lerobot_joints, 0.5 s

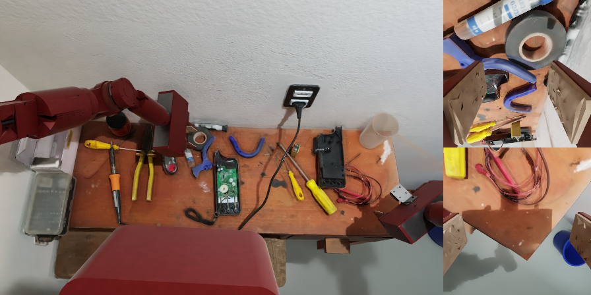R joints 152 -59 -87 -115 42 129 -24, 341 -410 141, 27 5 -96, 62 -77 14, 74. L joints 151 -100 -98 -53 -24 -32 101, 505 76 85, 6 -37 -93, 100 0 6, 41. Camera 184 -22 912, 34 2 -94, 5 -100 0
{"right_j1.pos": 151.8, "right_j2.pos": -58.8, "right_j3.pos": -87.1, "right_j4.pos": -115.3, "right_j5.pos": 41.6, "right_j6.pos": 129.4, "right_j7.pos": -23.6, "right_grip.pos": 100, "left_j1.pos": 151.1, "left_j2.pos": -99.9, "left_j3.pos": -98.3, "left_j4.pos": -53.1, "left_j5.pos": -24.0, "left_j6.pos": -32.3, "left_j7.pos": 101.2, "left_grip.pos": 56}

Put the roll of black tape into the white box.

{"right_j1.pos": 151.8, "right_j2.pos": -58.8, "right_j3.pos": -87.1, "right_j4.pos": -115.3, "right_j5.pos": 41.6, "right_j6.pos": 129.4, "right_j7.pos": -23.6, "right_grip.pos": 100, "left_j1.pos": 158.5, "left_j2.pos": -100.8, "left_j3.pos": -97.3, "left_j4.pos": -44.3, "left_j5.pos": -22.4, "left_j6.pos": -35.8, "left_j7.pos": 104.1, "left_grip.pos": 54}
